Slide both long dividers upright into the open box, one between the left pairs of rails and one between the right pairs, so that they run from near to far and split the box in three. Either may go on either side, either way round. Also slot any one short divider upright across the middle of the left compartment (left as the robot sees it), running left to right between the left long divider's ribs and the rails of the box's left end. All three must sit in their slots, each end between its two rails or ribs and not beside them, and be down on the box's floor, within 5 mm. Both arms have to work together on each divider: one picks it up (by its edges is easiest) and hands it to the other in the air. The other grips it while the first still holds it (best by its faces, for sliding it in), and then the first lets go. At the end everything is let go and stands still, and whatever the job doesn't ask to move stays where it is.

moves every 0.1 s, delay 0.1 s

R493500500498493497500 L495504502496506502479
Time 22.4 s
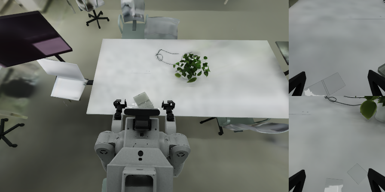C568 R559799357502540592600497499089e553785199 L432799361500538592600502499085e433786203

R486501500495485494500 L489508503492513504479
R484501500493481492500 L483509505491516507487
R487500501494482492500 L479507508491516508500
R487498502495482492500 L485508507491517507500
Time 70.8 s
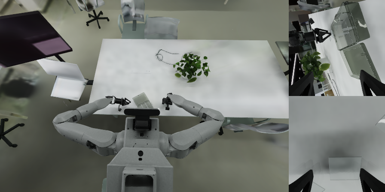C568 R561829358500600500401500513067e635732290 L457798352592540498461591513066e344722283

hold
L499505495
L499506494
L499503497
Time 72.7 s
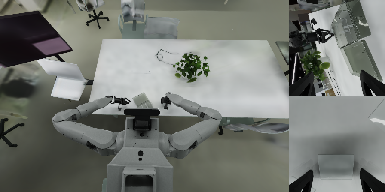C568 R558831361500600501401500512067e632735293 L457797352592540499461591513066e344720284

R501506499
R501506498
R500506498
R500506498
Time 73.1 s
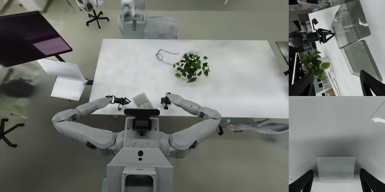C568 R558833361500600501401500512067e631735293 L457797352592540499461591513066e344720284

R500500500
hold
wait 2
R500502499500500500475 L515500497499496499465
R500504498500500499475 L529500493497492498465
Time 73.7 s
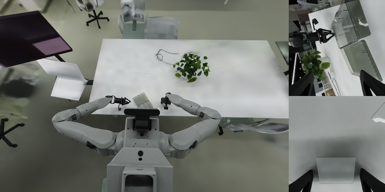C568 R559833361501600501401501512058e631735293 L458797353592539502461591512055e345720284

R498504497500500500484 L539500487495492498477
R498503497500500500495 L542502484495494498500e507522498
R497503497500500500495 L541502486495493497500e508525497
R497503497500500500495 L542503486495491497500e509526497
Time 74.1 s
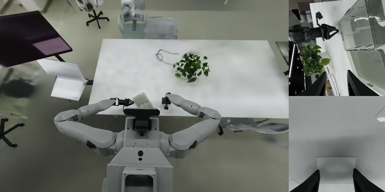C568 R559833361502600501401501512047e631735293 L471795351593536510463593504030e346725285

R497503497500500500505 L545507481493490497500
R498503496 L547505476493493497500
R498503497 L542502483495493497500
R498495497 L539501487496493498500
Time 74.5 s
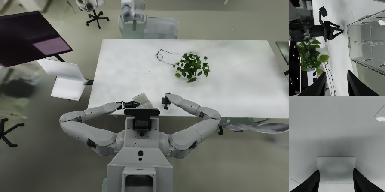C568 R559833361502600501401501512047e631735293 L487797345592535520466594492030e350733286

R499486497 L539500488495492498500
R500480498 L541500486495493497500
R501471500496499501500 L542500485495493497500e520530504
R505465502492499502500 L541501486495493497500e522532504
